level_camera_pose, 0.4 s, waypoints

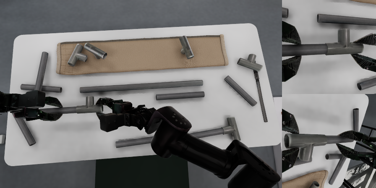R -153 763 111, -75 63 21, -3 -35 94, 32. L -308 765 103, 43 90 2, 7 -1 -100, 26. Camera 842, 3 97 22, 100 -3 0
R462691278425563521497465594032 L423691276543590502507499400026

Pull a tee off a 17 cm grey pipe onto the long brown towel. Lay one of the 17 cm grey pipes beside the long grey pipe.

R467692279426564522498465594000 L421692276541591502508499400000
